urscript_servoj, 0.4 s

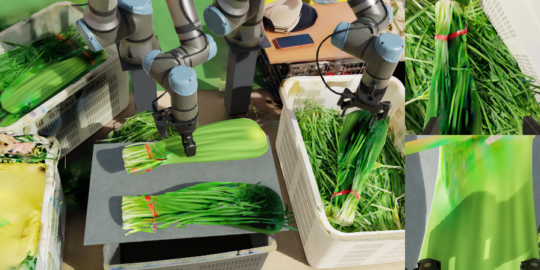R joints -66 -109 -130 -29 91 111, 461 -150 384, 0 0 -100, -100 -5 0, 66. L joints -57 -112 -109 -48 92 -287, 539 401 455, 0 0 -100, -65 -76 0, 88. Camera 1280 -354 1481, -61 19 -77, 27 96 3
servoj([-1.1575, -1.9104, -2.2636, -0.5148, 1.5823, 1.9376]) # right
rq_move(64) # right
servoj([-1.0008, -1.9634, -1.9001, -0.8442, 1.5985, -5.0156]) # left
rq_move(0) # left

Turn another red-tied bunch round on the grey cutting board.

servoj([-1.1552, -1.9844, -2.2944, -0.4091, 1.5823, 2.1755]) # right
rq_move(180) # right
